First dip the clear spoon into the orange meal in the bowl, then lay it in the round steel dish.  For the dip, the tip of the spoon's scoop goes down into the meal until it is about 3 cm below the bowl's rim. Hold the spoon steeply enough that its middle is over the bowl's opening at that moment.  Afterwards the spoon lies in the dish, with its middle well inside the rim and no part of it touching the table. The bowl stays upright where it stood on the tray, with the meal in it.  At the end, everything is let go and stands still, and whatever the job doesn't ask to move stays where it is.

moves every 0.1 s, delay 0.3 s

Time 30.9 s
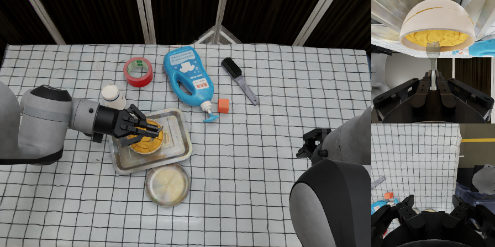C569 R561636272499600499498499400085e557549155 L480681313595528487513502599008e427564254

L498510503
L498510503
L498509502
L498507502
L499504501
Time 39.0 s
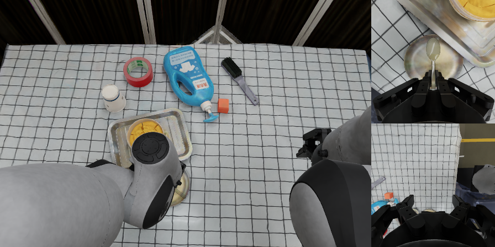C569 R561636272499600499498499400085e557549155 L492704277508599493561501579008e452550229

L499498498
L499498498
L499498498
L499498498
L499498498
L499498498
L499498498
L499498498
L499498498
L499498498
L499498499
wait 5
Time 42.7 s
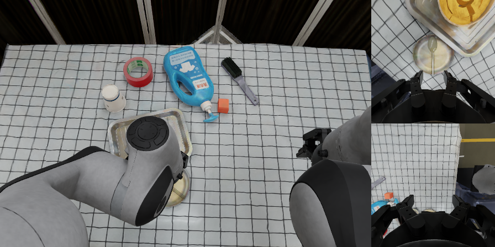C569 R561636272499600499498499400085e557549155 L493685277508599492562501578047e444543212

L499504500
L501502502
L503501504
L503500503
L504500503
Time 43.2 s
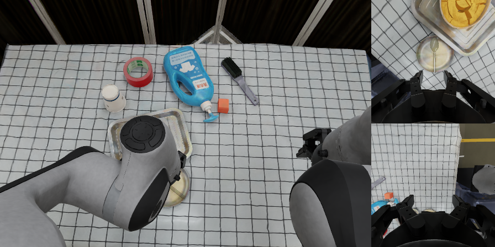C569 R561636272499600499498499400085e557549155 L491682276508599493562501578047e441542206

L504500503
L504500503
L504500502
L503500501
hold
hold
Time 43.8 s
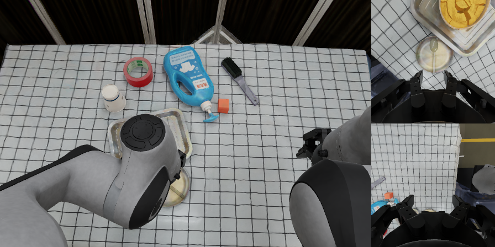C569 R561636272499600499498499400085e557549155 L491682277508599493562501579047e442542207

hold
hold
hold
hold
hold
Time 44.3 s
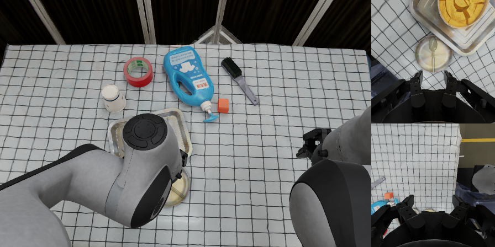C569 R561636272499600499498499400085e557549155 L492682277508599493562501578047e442542207

hold
hold
hold
hold
hold
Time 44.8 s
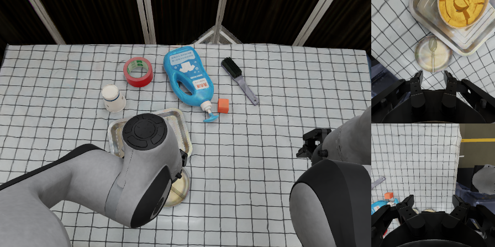C569 R561636272499600499498499400085e557549155 L492682277508599493562501579047e442542207

hold
hold
hold
hold
hold
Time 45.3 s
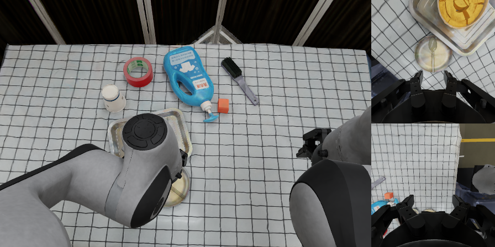C569 R561636272499600499498499400085e557549155 L492682277508599493562501579047e442542207

done
